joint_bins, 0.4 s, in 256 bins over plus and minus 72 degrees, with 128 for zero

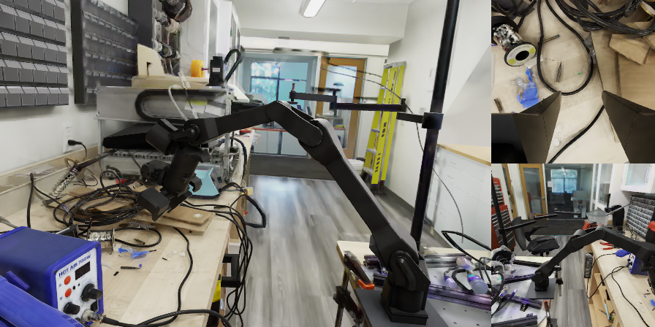R joints -20 131 113 -45 4 -2, 517 -197 78, 40 -22 -89, -34 -94 8, 49. Camera 285 562 381, 4 -98 -21, -100 -6 6

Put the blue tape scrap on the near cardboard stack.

144 128 113 151 133 145 147
